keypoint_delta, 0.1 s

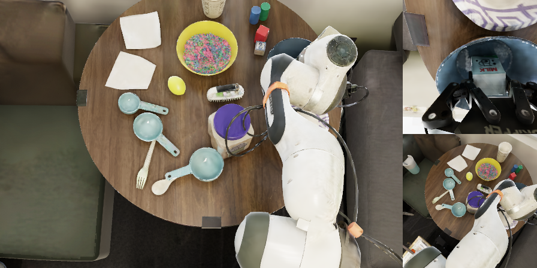R 277 1174 567, -6 94 33, -99 -1 -16, 53. Camera 1219, 0 95 30, 100 0 0

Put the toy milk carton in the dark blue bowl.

R498501500516502499481501493
